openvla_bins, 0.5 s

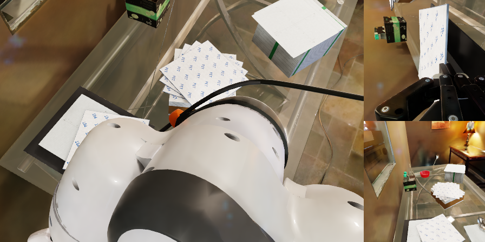R -195 137 755, 13 -70 70, -10 69 71, 3. Camera 801, 6 -45 -89

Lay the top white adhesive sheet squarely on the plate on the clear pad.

130 110 108 139 129 127 1
